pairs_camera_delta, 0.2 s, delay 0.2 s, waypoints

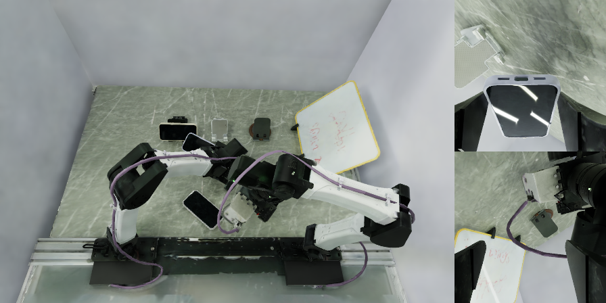R 81 90 799, -25 22 94, -75 -66 -4, 87. L -48 18 1039, 5 -8 100, -46 88 10, 76. Camera 965, 5 -52 -85

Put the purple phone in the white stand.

R: position x=-20 y=+34 z=-22 rotation rx=+1.3 ry=-1.1 rz=-24.0 | L: position x=+48 y=-68 z=-14 rotation rx=+19.9 ry=+1.9 rz=-17.9 grip=-41
